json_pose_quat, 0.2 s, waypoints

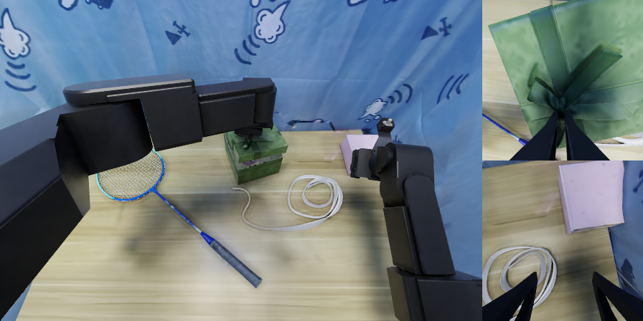R 497 -298 146, 41 -13 -90, -20 -98 5, 60. L 599 6 154, 6 8 -100, 7 -99 -8, 8. Base. Camera 218 23 636, 53 1 -85, 0 -100 -1
{"right": {"position": [0.497, -0.298, 0.146], "rotation": [0.048, 0.971, -0.093, 0.214], "gripper": 0.060}, "left": {"position": [0.599, 0.006, 0.154], "rotation": [0.040, -0.998, -0.032, -0.030], "gripper": 0.008}, "base": [0.000, 0.000, 0.000]}

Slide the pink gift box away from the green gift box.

{"left": {"position": [0.598, 0.005, 0.153], "rotation": [0.039, -0.998, -0.031, -0.028], "gripper": 0.004}}
